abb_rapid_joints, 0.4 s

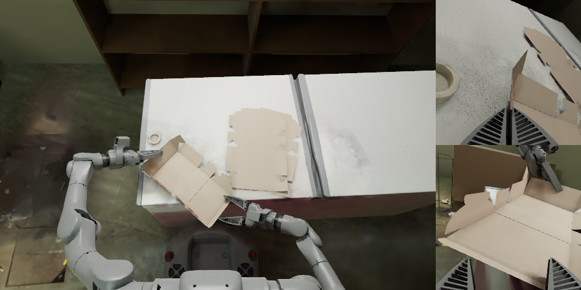R joints -81 -40 -6 -102 6 22 48, 317 -58 24, 32 87 -38, 94 -26 21, 89. L joints 15 48 39 -47 -48 30 -69, 573 239 53, 32 -81 -49, -53 -58 62, 3. Camera 68 -1 1304, 40 -3 -92, -2 -100 2
T_ROB_R: MoveAbsJ [-80.9,-40.3,-5.9,-101.6,5.7,21.9,47.8], vmax, fine, tool0;
T_ROB_R: g_MoveTo 88.7;
T_ROB_L: MoveAbsJ [15.2,47.9,39.0,-47.1,-47.6,30.4,-69.1], vmax, fine, tool0;
T_ROB_L: g_MoveTo 2.9;

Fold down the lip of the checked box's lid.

T_ROB_R: MoveAbsJ [-75.9,-37.2,-8.2,-86.7,7.6,41.3,50.8], vmax, fine, tool0;
T_ROB_R: g_MoveTo 89.6;
T_ROB_L: g_MoveTo 0.0;
